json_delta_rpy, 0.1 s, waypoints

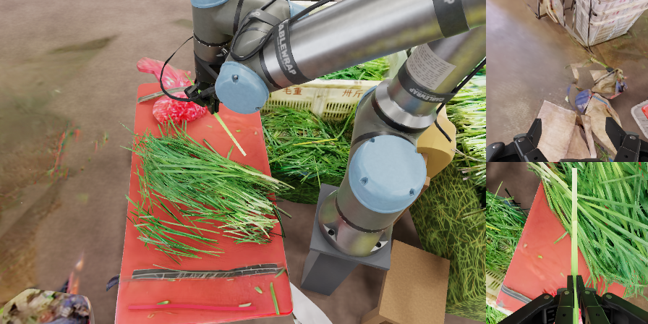R 364 -518 523, 9 -3 -100, 67 74 4, 7. L 369 411 854, 49 -1 -87, -2 -100 -1, 87. Camera 150 -2 1120, 15 -54 -83, -96 -27 1

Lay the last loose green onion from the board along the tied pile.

{"right": {"position": {"x": -16.1, "y": 88.5, "z": -10.6}, "rotation": {"roll": -1.6, "pitch": -4.0, "yaw": 29.2}}}
